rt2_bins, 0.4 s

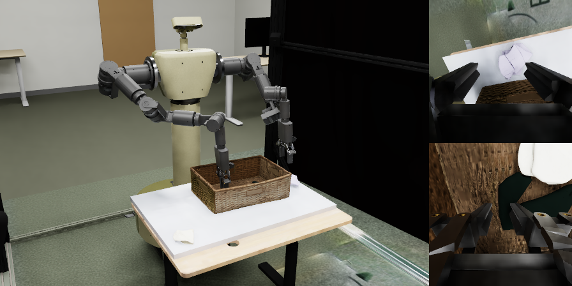R 427 2 33, 1 9 -100, 99 -15 -1, 31. L 441 343 111, 2 9 -100, 98 -20 0, 75. Camera 1909 -836 874, -83 44 -34, 47 88 0

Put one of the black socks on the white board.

0 128 130 128 129 128 130 255 128 128 128 128 128 128 0
